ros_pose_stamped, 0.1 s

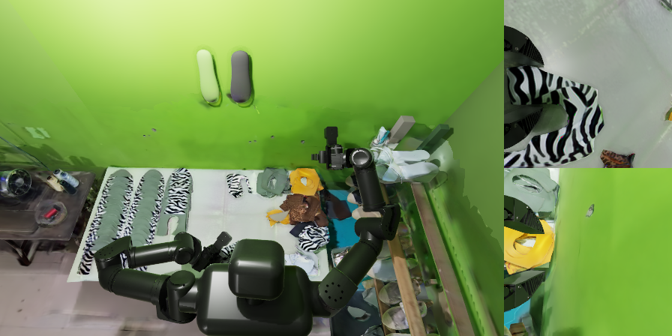R 624 -297 279, 56 5 -83, 9 -100 0, 52. L 227 141 9, 32 -30 -90, -68 -73 0, 58. Camera -91 15 1328, 52 1 -85, 3 -100 1
right_pose: {position: {x: 0.6243, y: -0.2974, z: 0.2787}, orientation: {x: -0.954, y: -0.042, z: -0.295, w: 0.013}}
right_gripper: {position: 0.0518}
left_pose: {position: {x: 0.2272, y: 0.1406, z: 0.0093}, orientation: {x: 0.906, y: -0.359, z: 0.209, w: 0.083}}
left_gripper: {position: 0.0585}

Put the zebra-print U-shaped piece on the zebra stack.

right_pose: {position: {x: 0.6243, y: -0.2975, z: 0.2786}, orientation: {x: -0.954, y: -0.042, z: -0.295, w: 0.013}}
right_gripper: {position: 0.0531}
left_pose: {position: {x: 0.2283, y: 0.1421, z: 0.0098}, orientation: {x: 0.907, y: -0.356, z: 0.209, w: 0.078}}
left_gripper: {position: 0.0457}
